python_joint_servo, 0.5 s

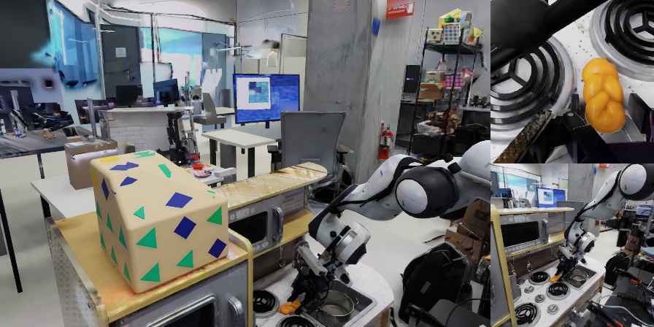R joints -10 73 -4 -76 70 133 42, 692 -30 13, 27 62 -74, 93 -36 4, 54. Camera 63 674 777, 75 -60 -28, -62 -78 0
arm.servo_j([-0.169, 1.273, -0.071, -1.323, 1.229, 2.319, 0.728])
arm.gripper.move(0.054)

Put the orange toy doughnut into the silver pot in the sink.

arm.servo_j([-0.161, 1.275, -0.080, -1.322, 1.226, 2.319, 0.734])
arm.gripper.move(0.014)
